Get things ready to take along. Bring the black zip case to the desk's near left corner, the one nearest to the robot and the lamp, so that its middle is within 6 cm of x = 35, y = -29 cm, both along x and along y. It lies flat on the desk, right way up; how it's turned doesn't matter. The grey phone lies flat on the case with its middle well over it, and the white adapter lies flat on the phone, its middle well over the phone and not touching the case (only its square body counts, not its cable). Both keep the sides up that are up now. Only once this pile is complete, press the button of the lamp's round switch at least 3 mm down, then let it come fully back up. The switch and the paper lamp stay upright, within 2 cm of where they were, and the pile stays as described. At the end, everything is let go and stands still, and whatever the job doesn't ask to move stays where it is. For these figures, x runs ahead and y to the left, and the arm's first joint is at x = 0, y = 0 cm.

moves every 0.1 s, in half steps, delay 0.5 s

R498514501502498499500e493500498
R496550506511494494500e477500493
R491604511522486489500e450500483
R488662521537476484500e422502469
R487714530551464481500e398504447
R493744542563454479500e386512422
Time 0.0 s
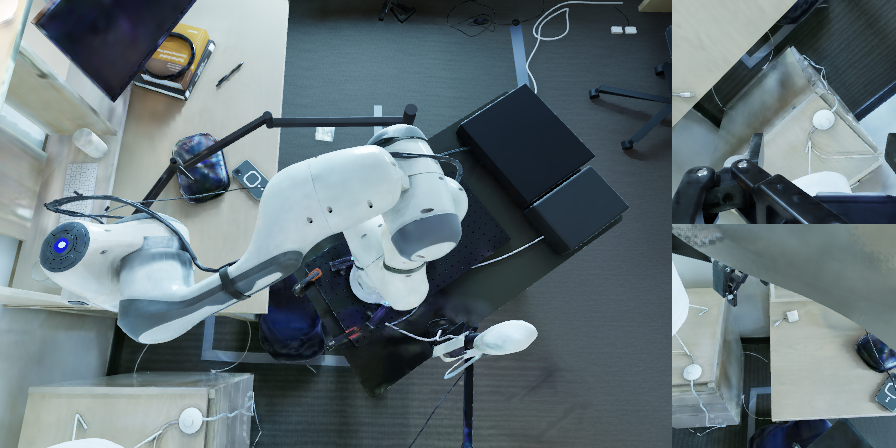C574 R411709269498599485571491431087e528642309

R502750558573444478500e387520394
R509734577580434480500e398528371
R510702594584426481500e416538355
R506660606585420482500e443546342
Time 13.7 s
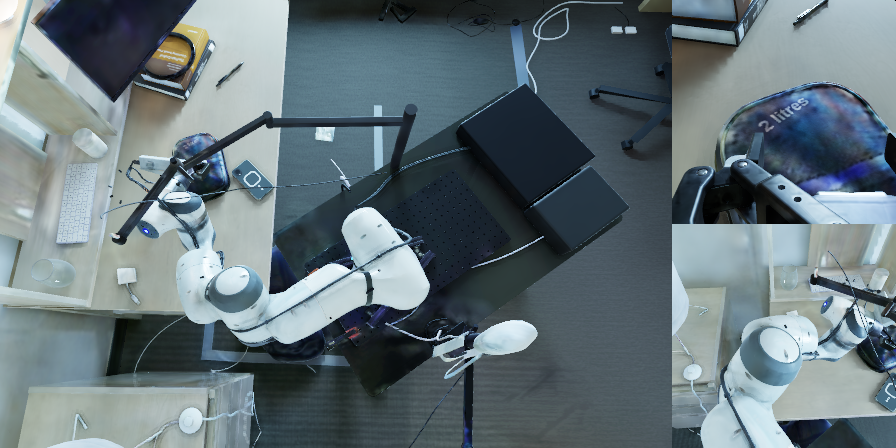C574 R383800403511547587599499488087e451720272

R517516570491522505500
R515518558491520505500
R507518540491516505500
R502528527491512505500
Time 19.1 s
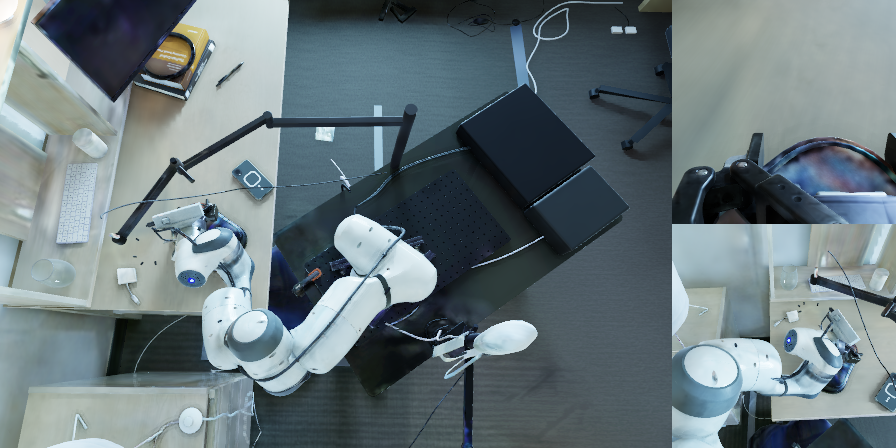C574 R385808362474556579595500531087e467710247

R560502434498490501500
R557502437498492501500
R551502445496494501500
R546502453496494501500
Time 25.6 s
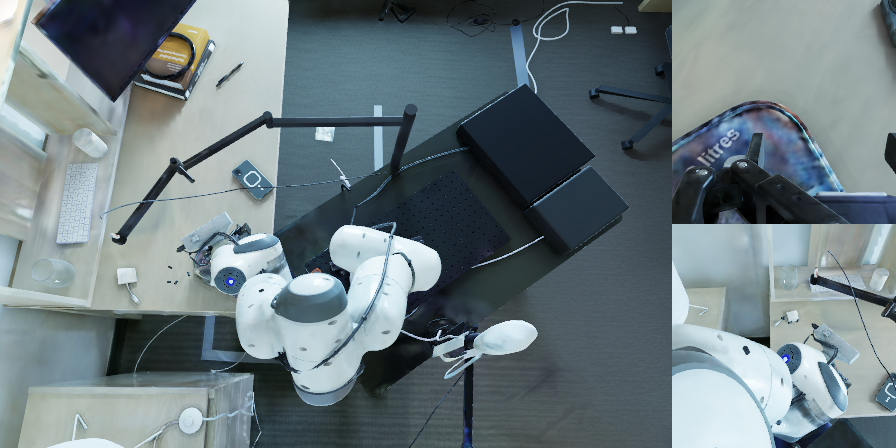C574 R416796335472581552582493556087e492664257

R527508535485484499500
R521512539485486499500
R513514540485488501500
R511518551485490501500
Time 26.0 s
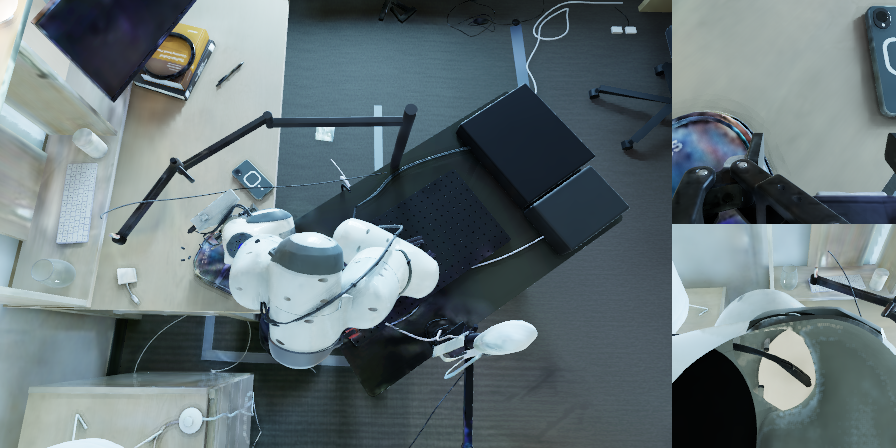C574 R422796347471585545576491565087e487659271

R507512540488492502500
R505516547489496504500
R503520547489498504500
R503528554489498504500
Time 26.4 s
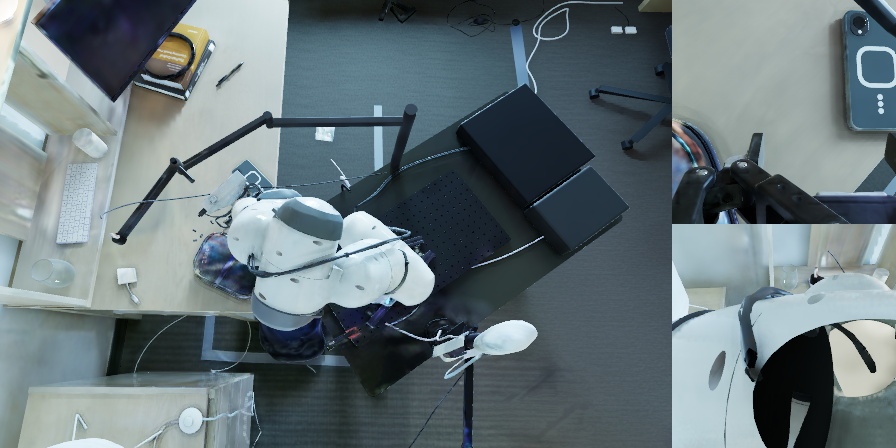C574 R428797357472588539572492569087e483656286

R503522541491498503500
R502524539491500503500
R501526529492500503500
R499530523492500503500
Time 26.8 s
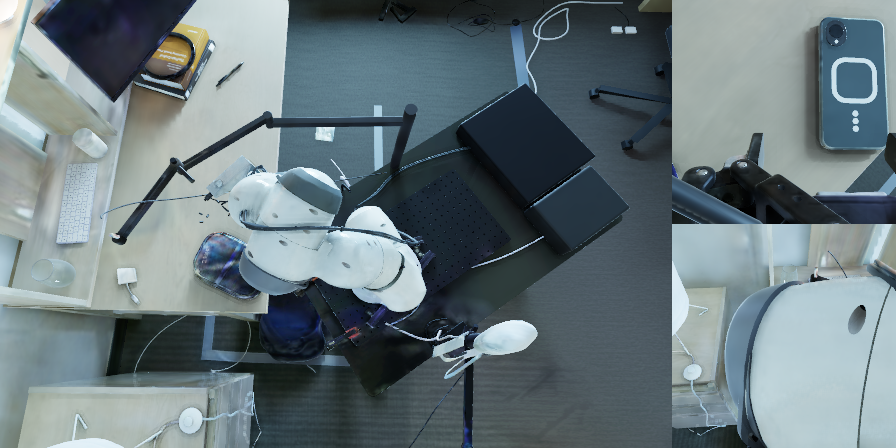C574 R430800368473589536571493570087e481657299

R502530518492502503500
R502532512492502501500
R500530500492502501500
R499528496492502501500
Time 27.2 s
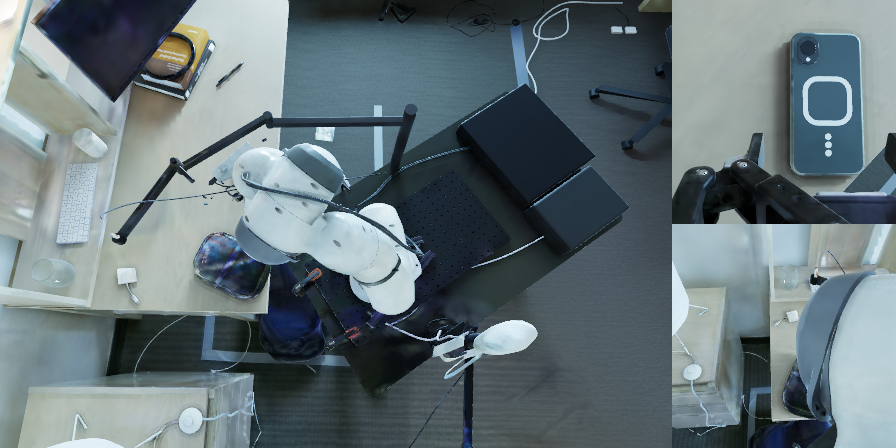C574 R431802378473590534572496570087e480658310

R500526494492502501500
R500528494494502500500
R503528495494502500500
R503528495494502500500e494512525
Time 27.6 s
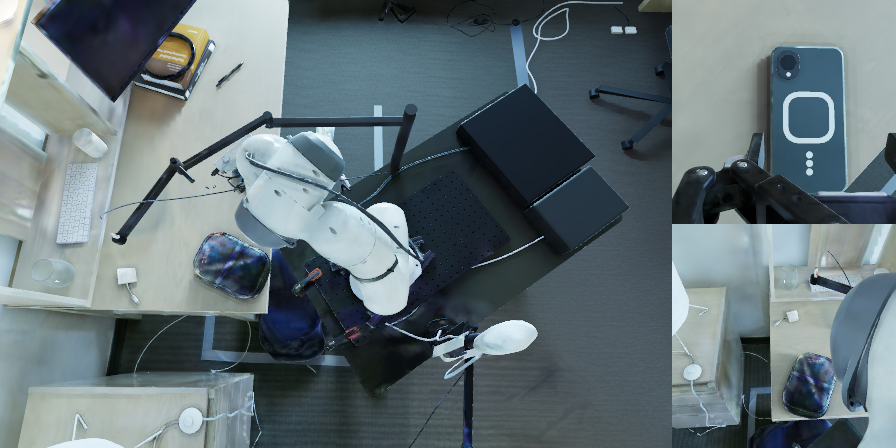C574 R432804385473590533572497569087e480659317

R503528491492500501500e498512526
R504526486494500500500
R504522486
R502520480
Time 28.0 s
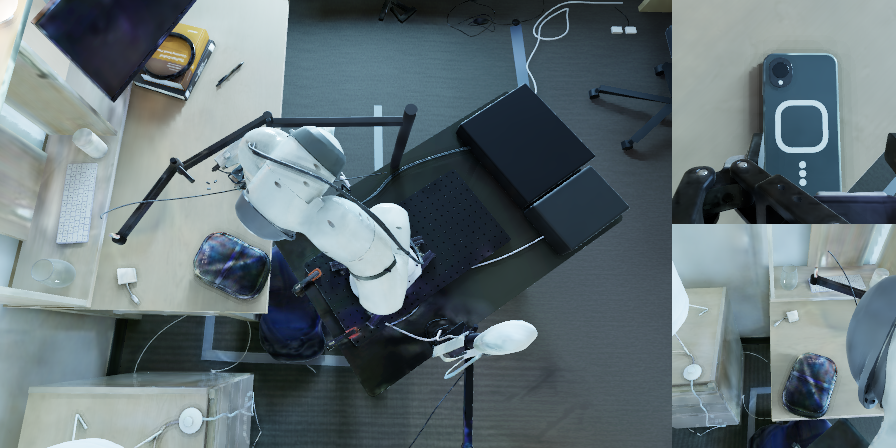C574 R432805387473591532573497568087e480660320

R501520477
R501520477
R503520476
R501518478
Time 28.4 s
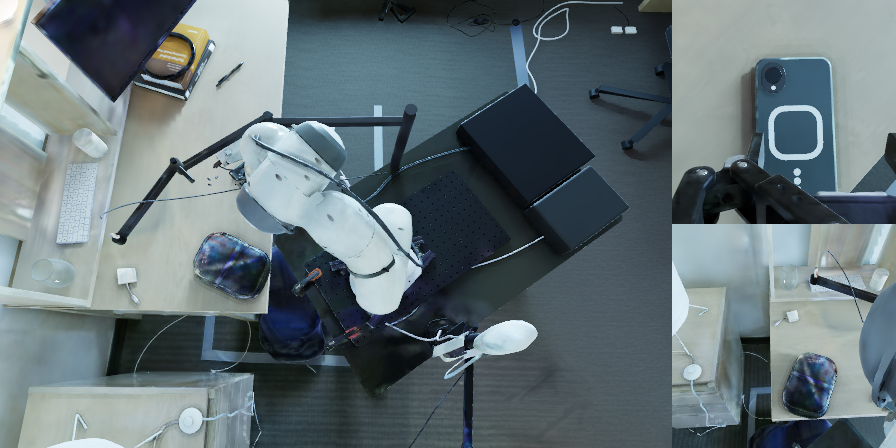C574 R432806389472591532574499567087e480661323

R503512484
R501506489
R500500494
R499498496
R499496498
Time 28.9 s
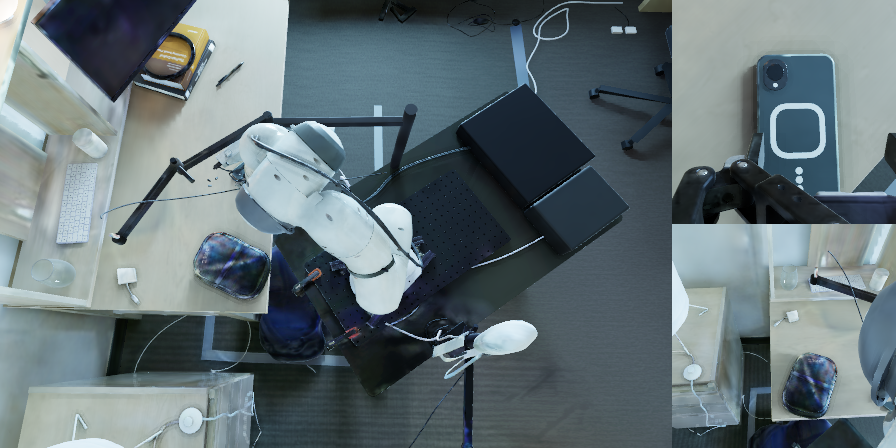C574 R432807388473591531573499568087e479662323

hold
hold
hold
hold
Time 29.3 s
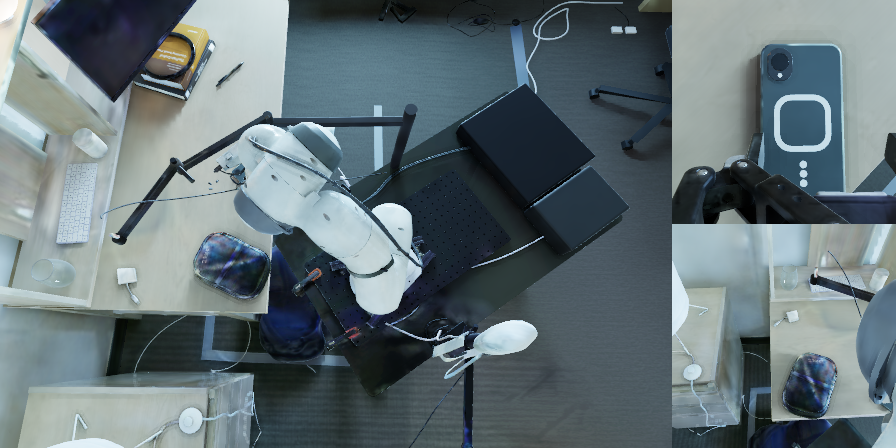C574 R432809387473592530573499569087e478662323

hold
hold
hold
hold
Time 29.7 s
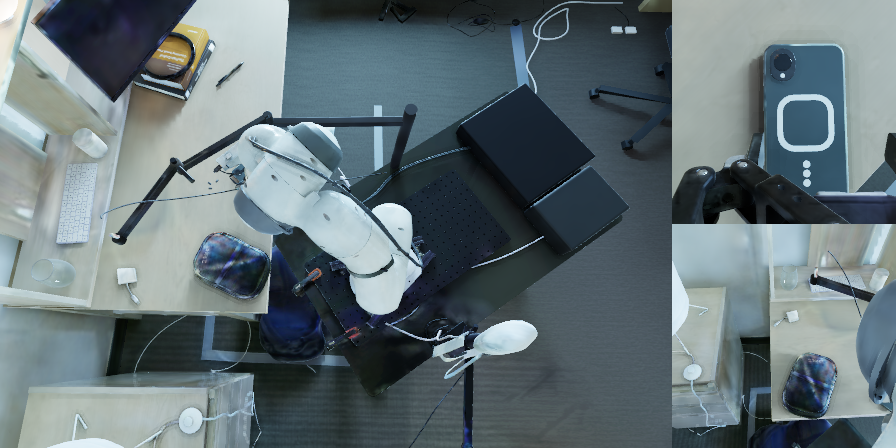C574 R432808386473591530573500568087e478662323

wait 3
R490512501
R482524504500498500500
R475536508
R470544510500496500500
R468544513
R473544513
R479542513
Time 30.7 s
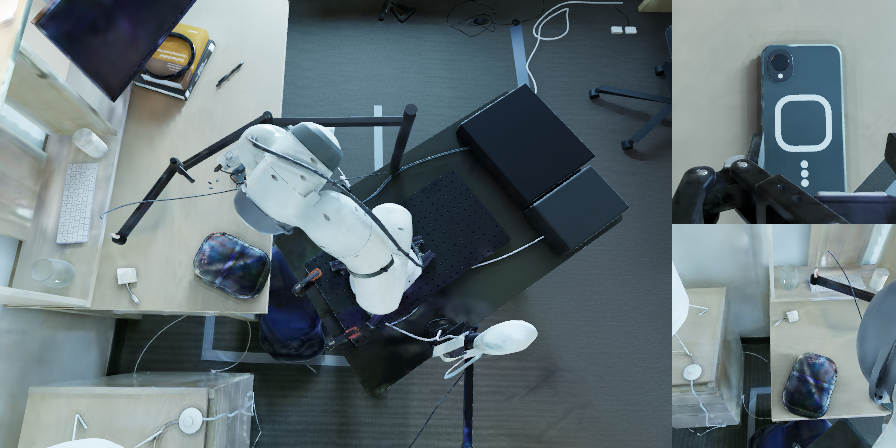C574 R432808387473591530573500568087e478663323

R481538513
R483532512e483526518
R482530510e485524518
R484530509
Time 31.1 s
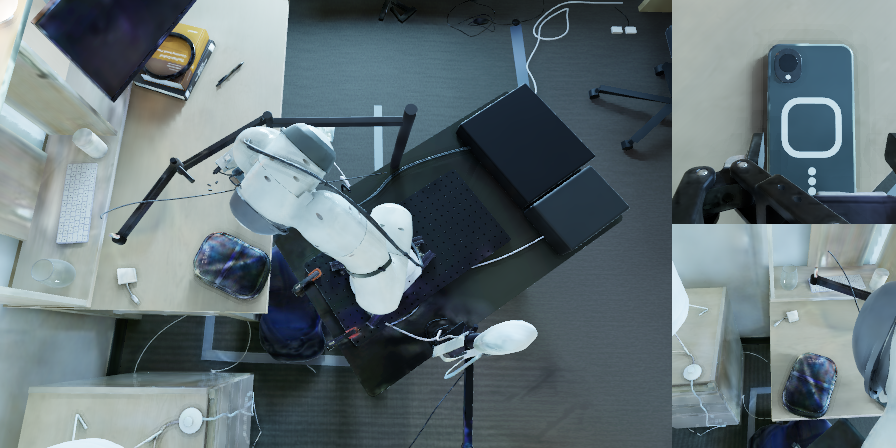C574 R431812387472592529572499570087e475665324

R489530510
R489526510
R489522510
R489518510
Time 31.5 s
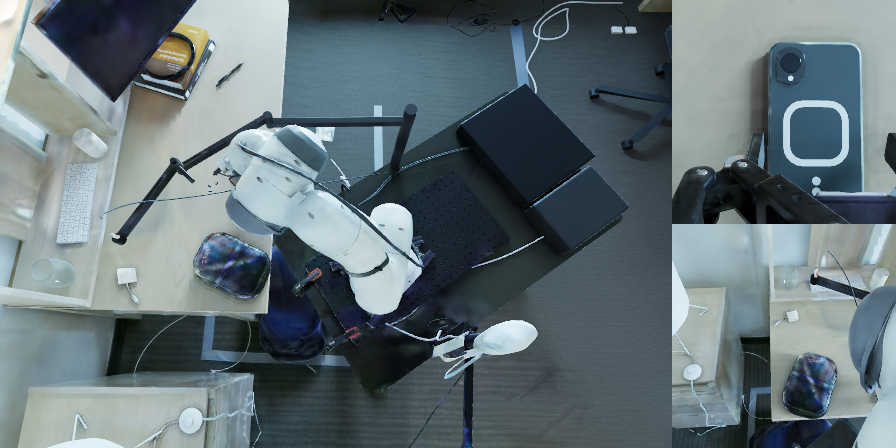C574 R430815387472592529572500569087e472669325

R489514510
R489514510
R490512509
R494510506
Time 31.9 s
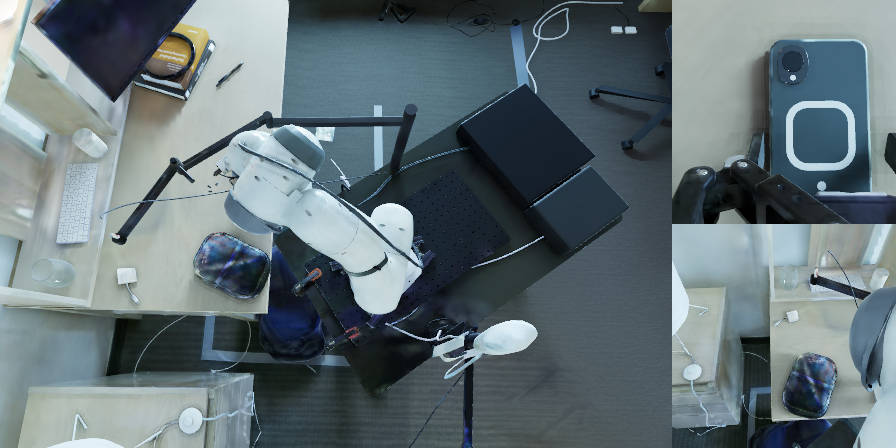C574 R429818387473592529573500569087e471670326

R497506503
hold
hold
hold
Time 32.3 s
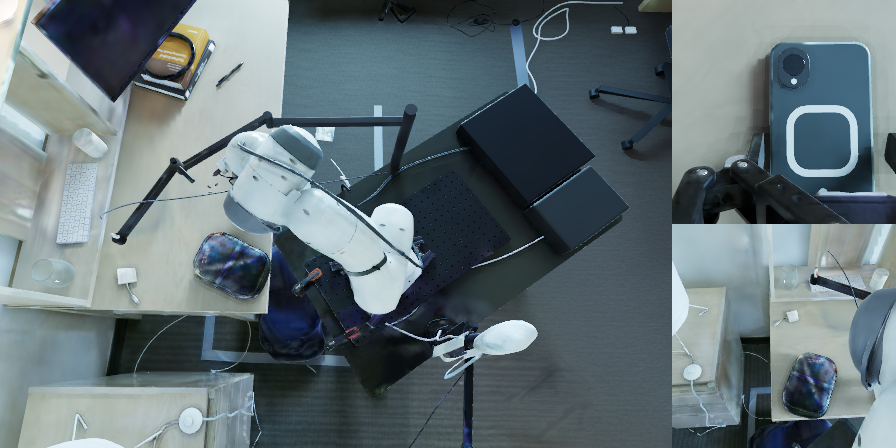C574 R428819388472592529572500569087e470672326

R502496499
R502496499
R502496499
R502496499
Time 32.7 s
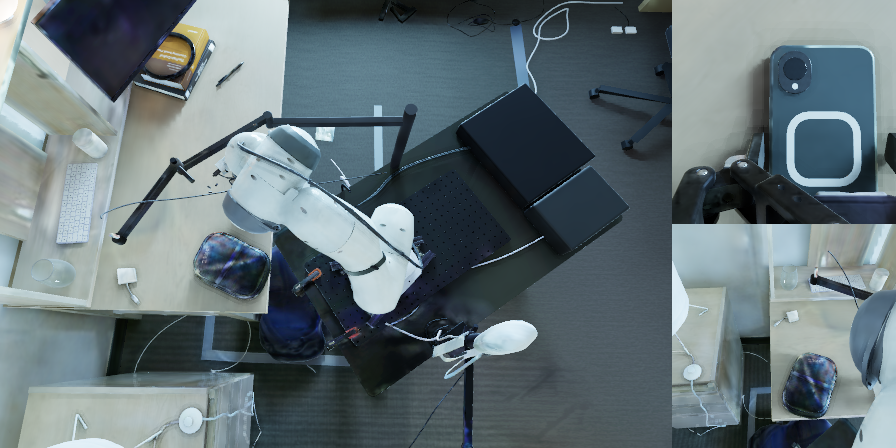C574 R428820389472591529572500570087e469673327

R502496499
R502496499
R502496499
R502496499
R502496499
R502496499
R502496499
R502496499
R501496497
hold
R503500497
R503500497
R504500499
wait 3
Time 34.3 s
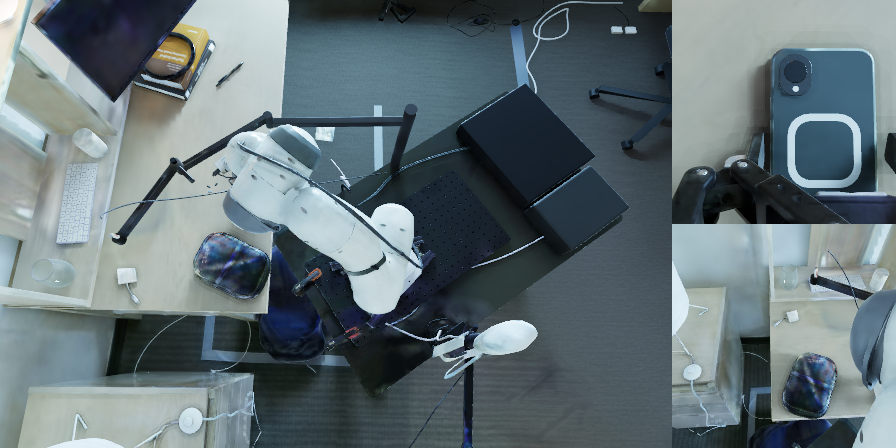C574 R427820389472591529572500569087e469673327

hold
R502500499499500498465
R502500499499500498465
R502502499499500498468
R502502499499500498478
R500502500499498498478
R500502500499498498478
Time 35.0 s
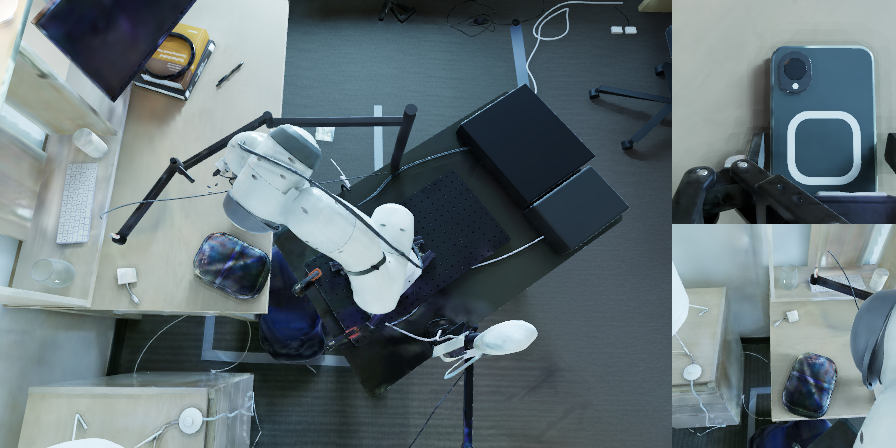C574 R428819388472591529572500569086e470673327

hold
hold
R496502499
R496502499
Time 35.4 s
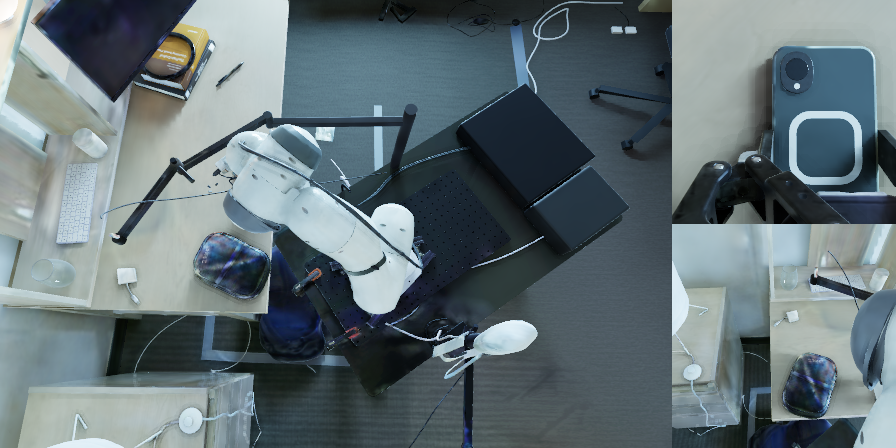C574 R428819388472591529572500569074e470672327

R494488489
R493472479
R496452449505500503490
R499436420508500504490
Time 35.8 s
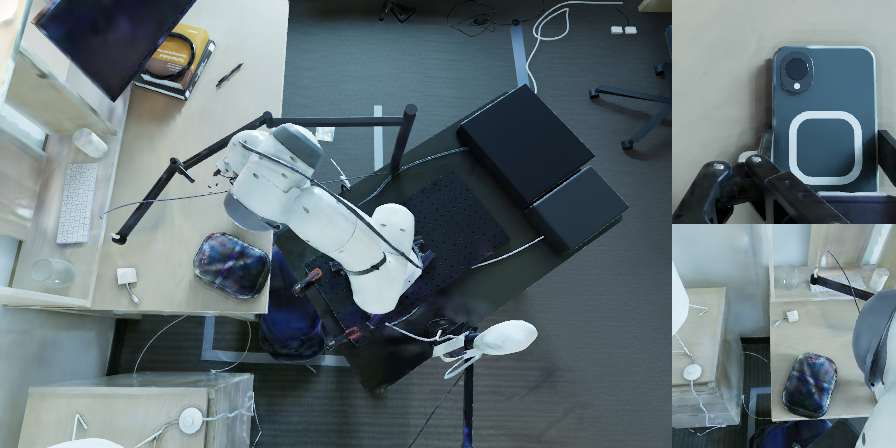C574 R428819388472592529571500570074e470672327

R505434399510500505490
R507438388513498506490
R511444393513498506490
R514448403515498508490
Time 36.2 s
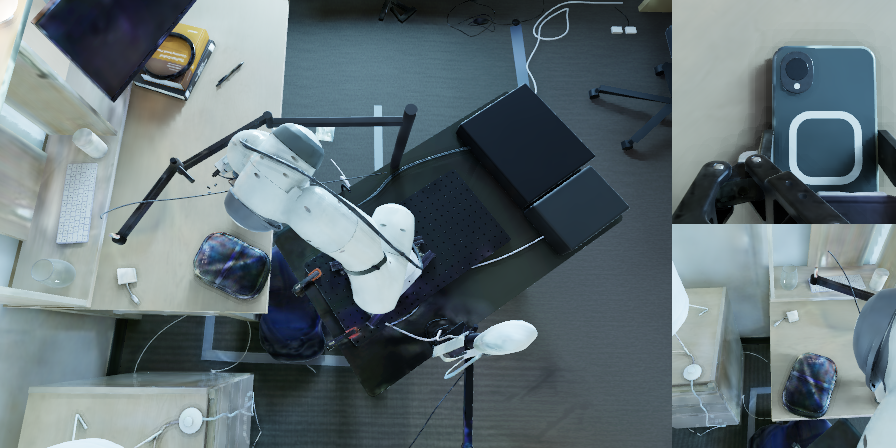C574 R428819387473592529571499570074e471671325

R515446411516498510490
R511444418516496511490
R505444418515496512490
R496444419515498512490
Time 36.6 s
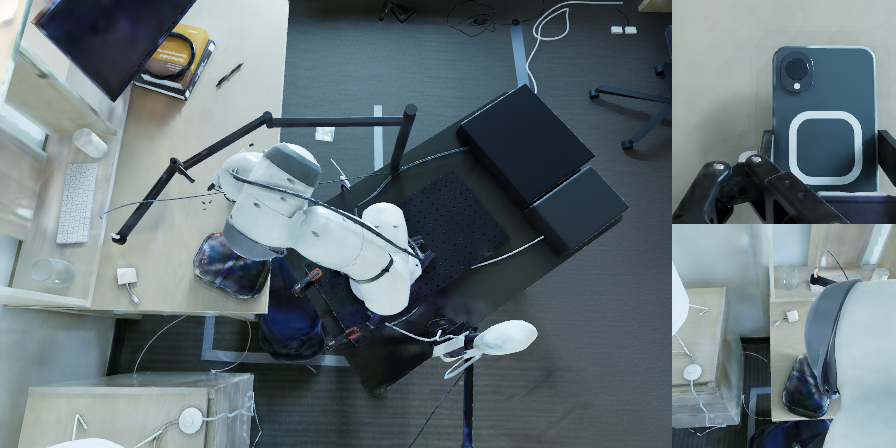C574 R428812374473591532571496571074e471666311

R491444421513498513490
R482450420511500513490
R475456420506502511490
R470462423504504511490e567478436
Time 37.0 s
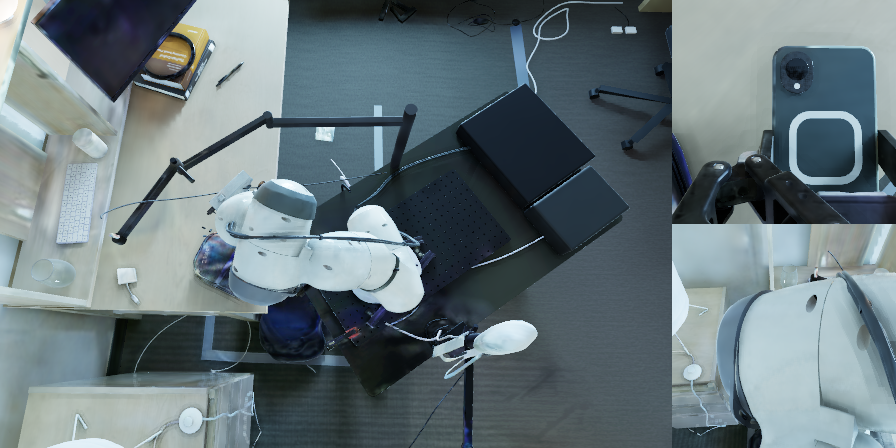C574 R430809358473589536570492571074e473663292

R462466422499506511490
R455470422495506510490
R451474421493504511490
R455474446495504510490
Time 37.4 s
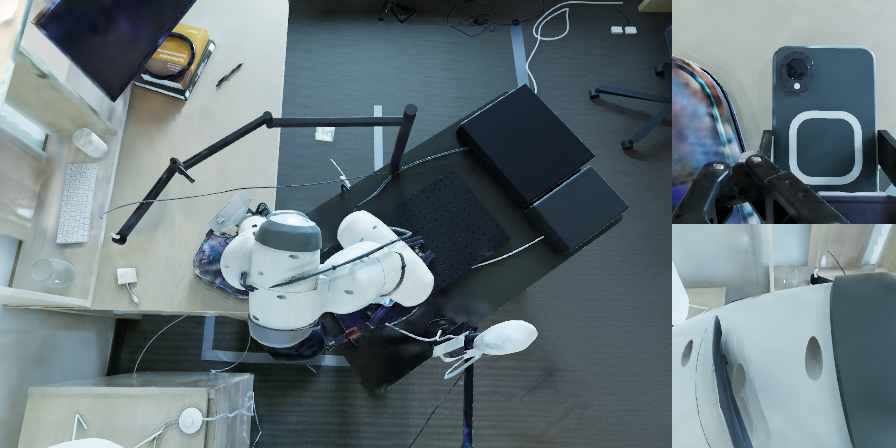C574 R430806344471587539568490573074e480662277

R455476454495506510490
R456478462495506510490
R456478462496508512490
R456478464496508512490
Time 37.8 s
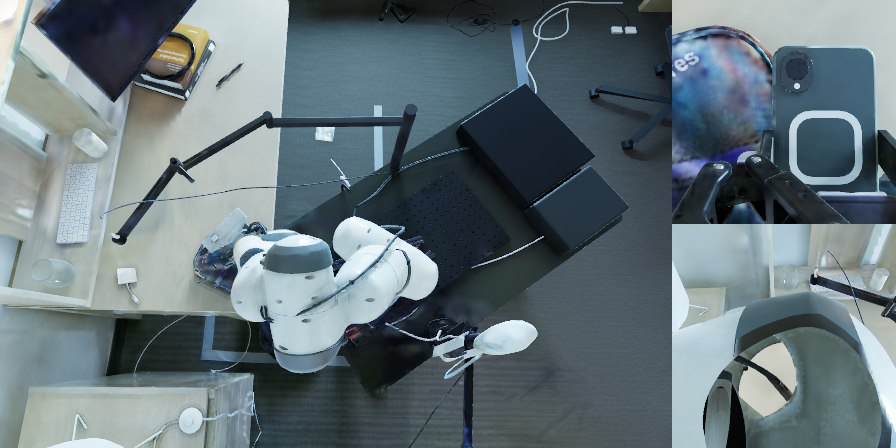C574 R427805331471587539569491572074e487660268

R460478467496506512490
R465478476497506511490
R467478482497506511490
R468478485497506511490
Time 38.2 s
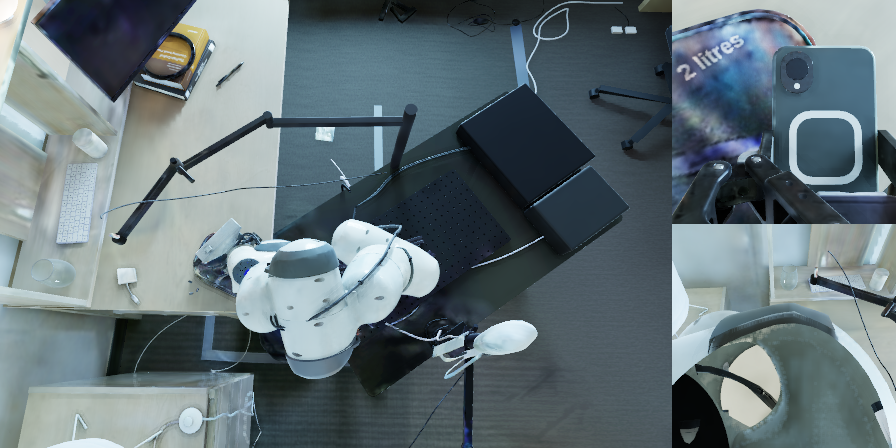C574 R424805323471588537569493572074e490659266

R467478483497506511490
R467478482497506511490
R466480480497506509490
R469478483497506509490
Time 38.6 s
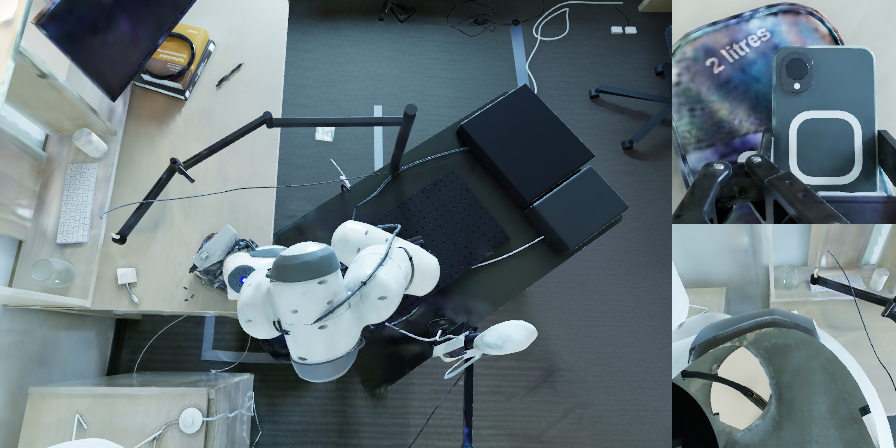C574 R422805319471589536569494572074e491659265

R471478489497506511490
R473478494497506511490
R476478497497506511490
R476478497499506511490
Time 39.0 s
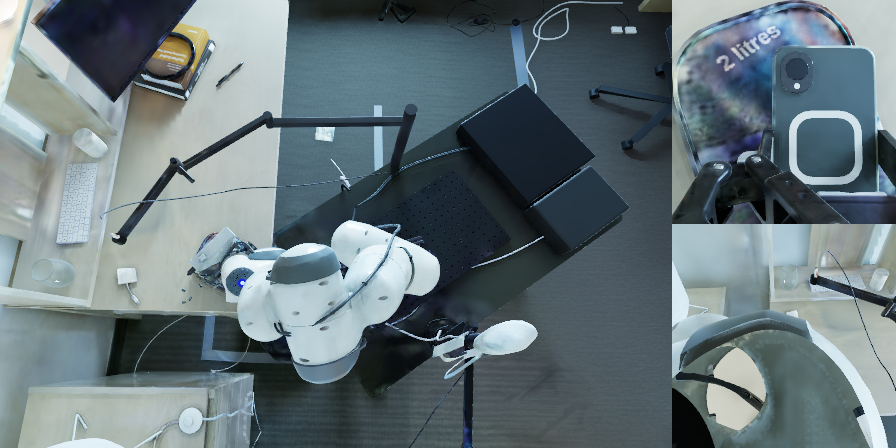C574 R421805317471589535570495572074e492659265

R474478498499506511490
R478480497499504509490
R484484501500502506490
R491488505
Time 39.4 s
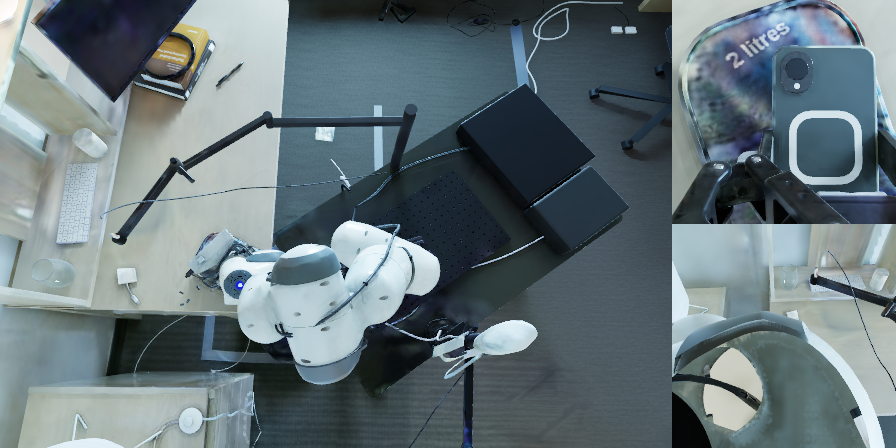C574 R420805315471589535570495571074e492659265

R496492506
R499496504
hold
hold
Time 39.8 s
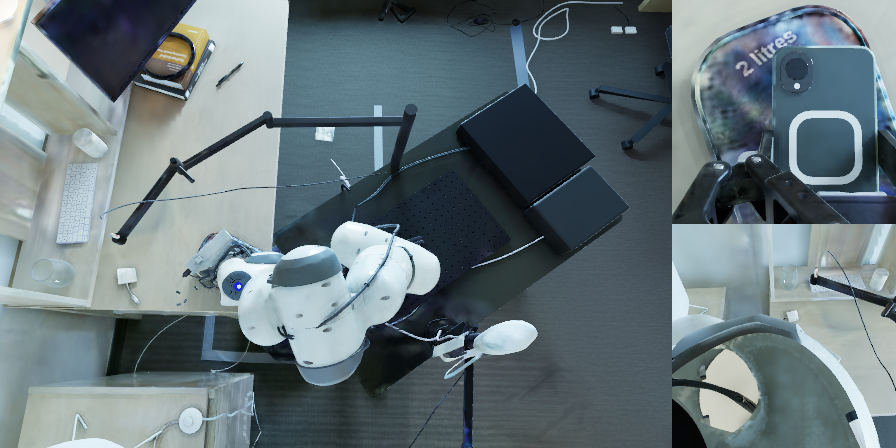C574 R418803314469589534572498570074e493659264

hold
R501512497503500501490
R499520498
R499528496503502503490
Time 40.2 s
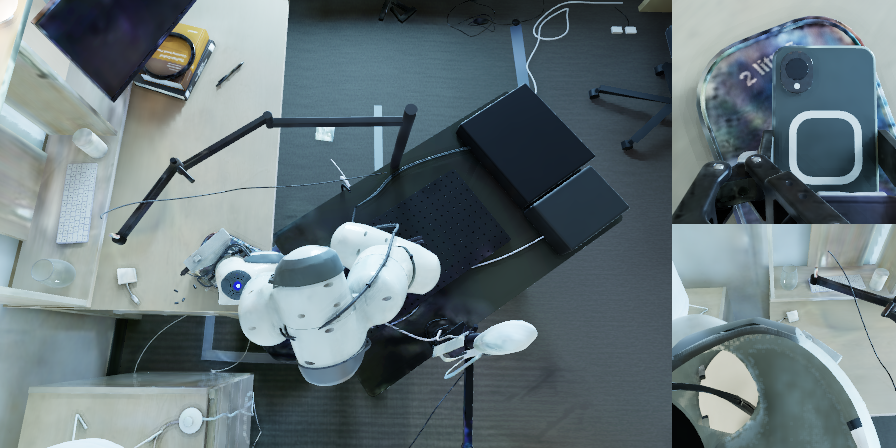C574 R417802315468588535572499569074e493659264

R498532501506502504490
R496534508506502504490
R496532512508502504490
R494532515505502503490
R494532515505502503490
R492530513
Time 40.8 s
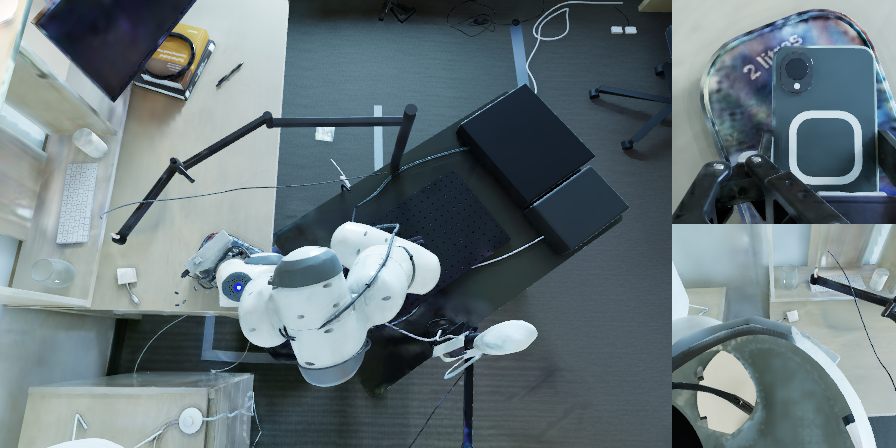C574 R417803313468588534572499569074e493659264

R491524511
R493520511
R492518509
R494518508
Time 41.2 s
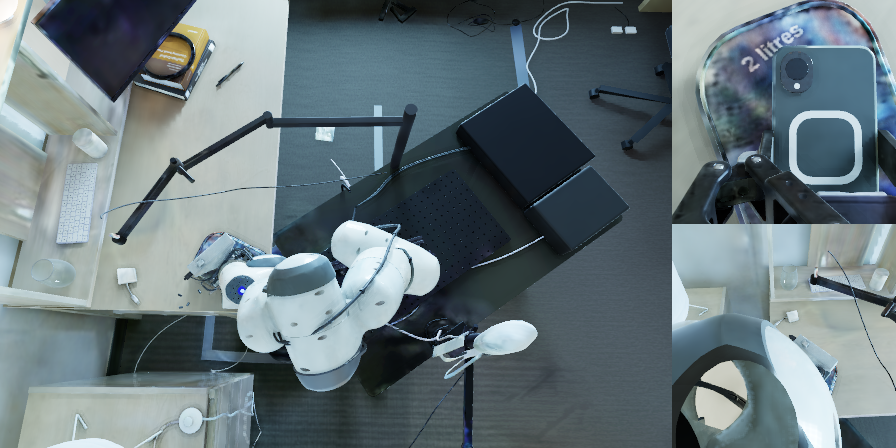C574 R418806313467588535572499569074e491661262

R494516508
R495514510
R496510508
R497506505
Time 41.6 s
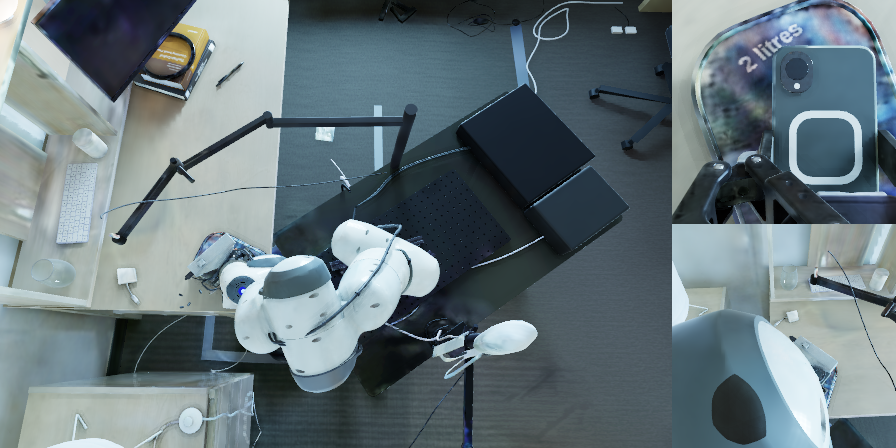C574 R417807313467587536572499569074e489663261

R501506502
R503504501
R503504501
R503504501
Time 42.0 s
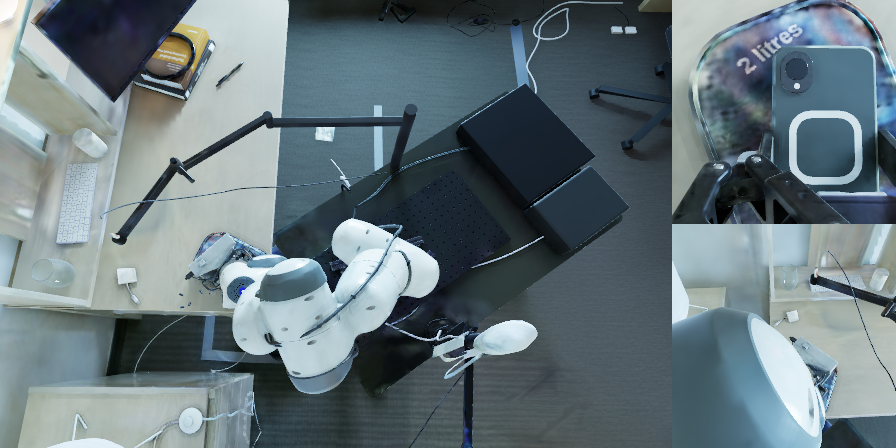C574 R417809314467587536573499569074e488664260

R503504501
R503502501499500498514
R503502501499500498513
R503502501499500498513
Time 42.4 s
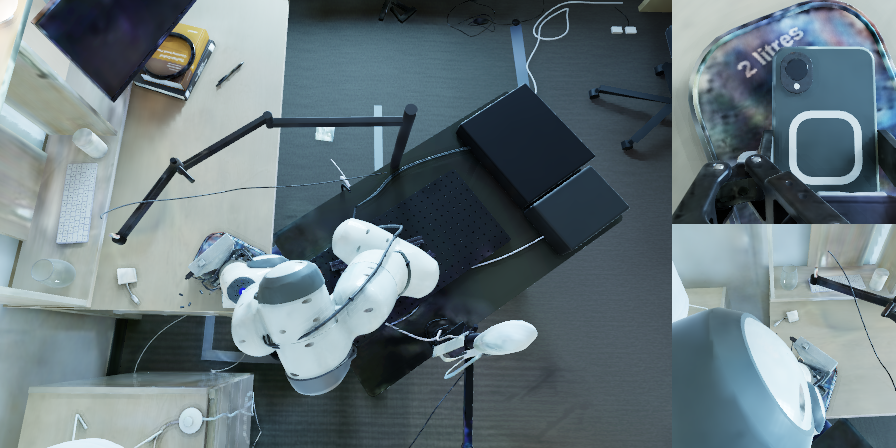C574 R416809314466587537573499569074e487665260

R504502499499500498507
R503502497
R503500495
R503500495
R503498495
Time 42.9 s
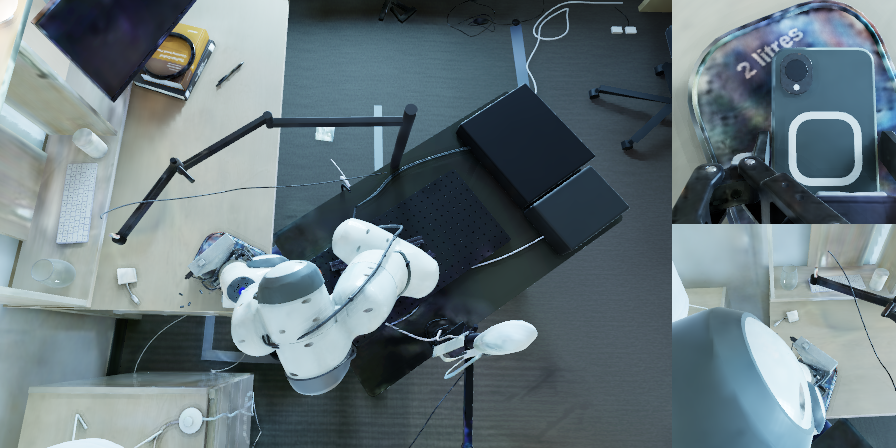C574 R416809315466586537573499568084e487665260

R503498497
R503498497
R503498497
R497478497
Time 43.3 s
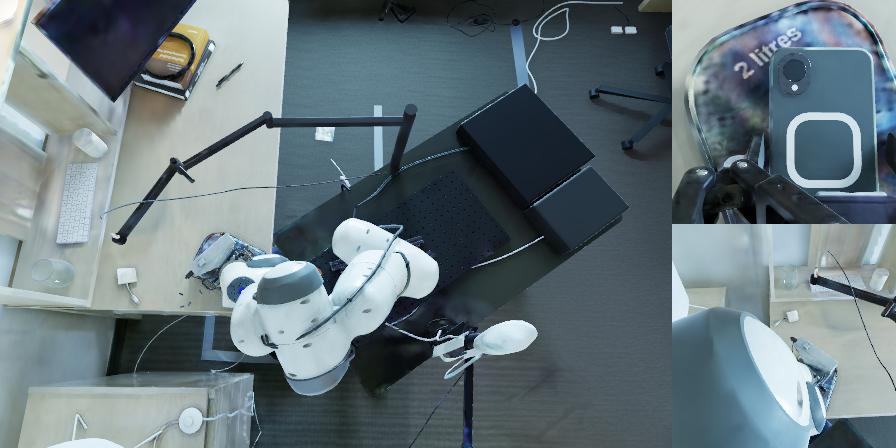C574 R416809315467587537573499569087e486666259

R490458495
R473422490
R463394483497502497500
R448408463494506494500
R438436447489510493500
R432462440487514492500
R446478459489512493500
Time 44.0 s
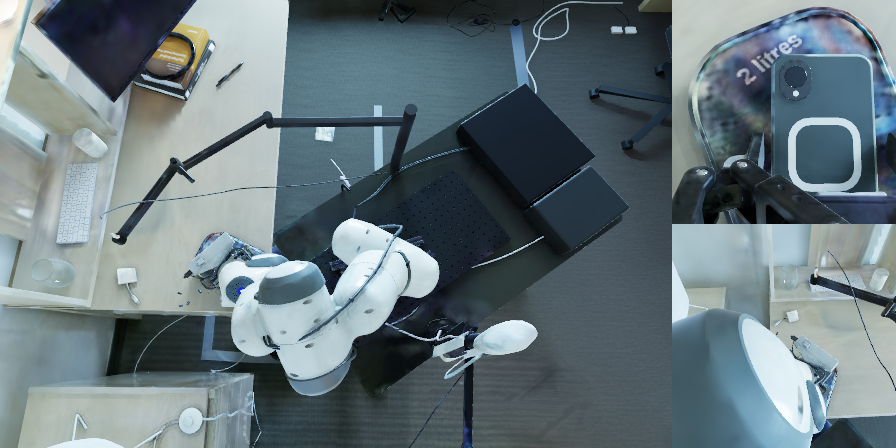C574 R415807316466586538573499568087e488664259

R441484461490514495492
R436490458490518495492
R423494452487520494494
R434496461490516495500
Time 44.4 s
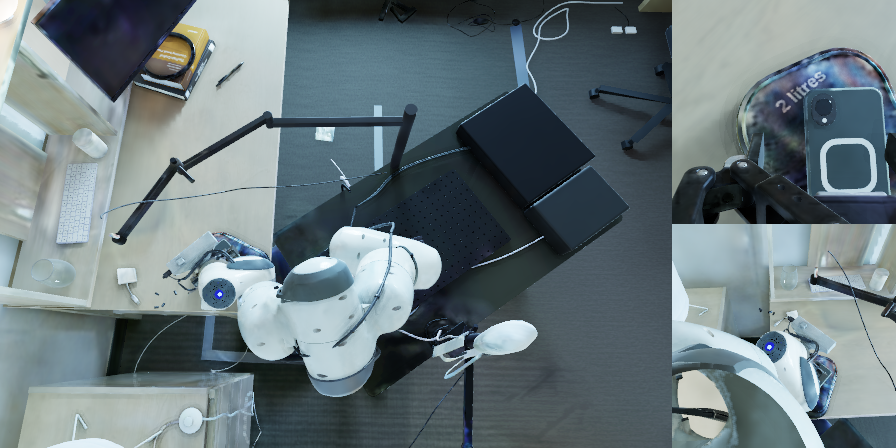C574 R407795311469587538576499565087e497659260

R427502465492516496500
R422508467492518494500
R412514464492520494500
R427514471494516496500
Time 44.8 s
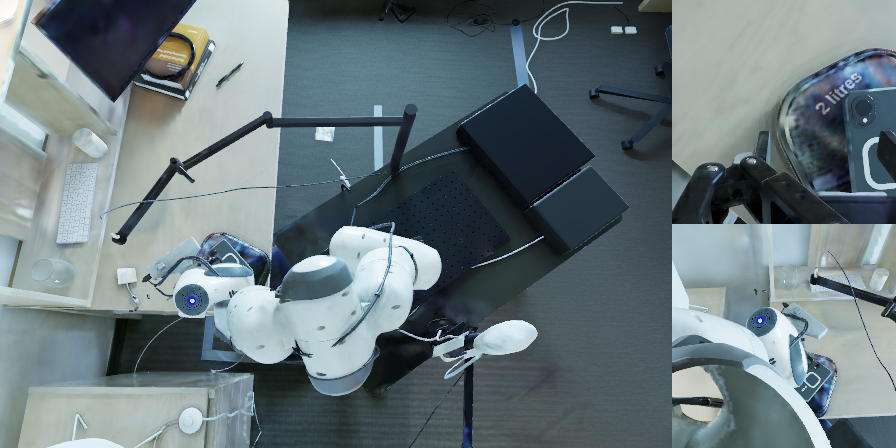C574 R398793305473590535580500560079e496659260

R423520477496516495495
R419528478494516494495
R406532478493518492500
R422530482494514494500
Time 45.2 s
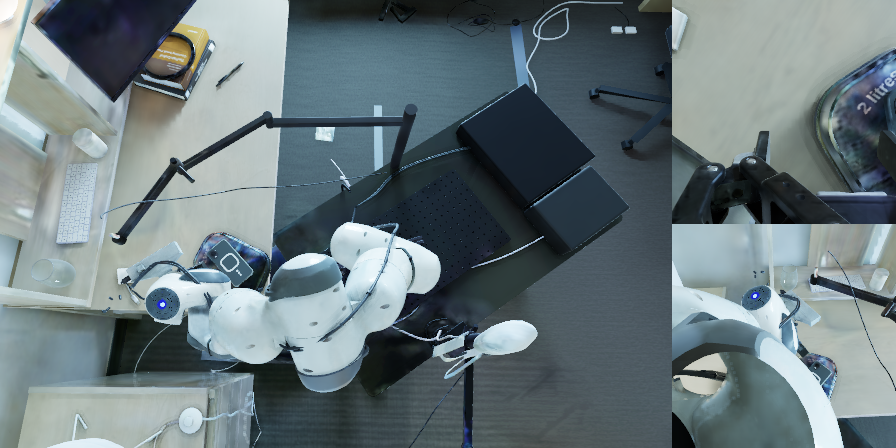C574 R388791300478592532584501554079e492661261

R418536489494514496500
R417542492494512496500
R409548492494514494500
R425544491494510494500
